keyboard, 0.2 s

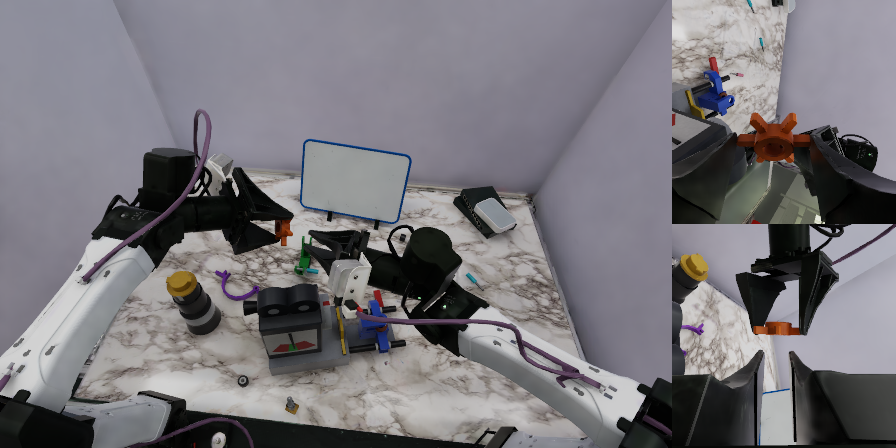R -22 474 342, -96 -5 26, 18 -84 51, 21. L -90 486 393, 78 41 47, 43 -90 8, 65. Camera 810, 2 78 63, 100 -3 0

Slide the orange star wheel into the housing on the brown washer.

R> f1 x1 L> x12
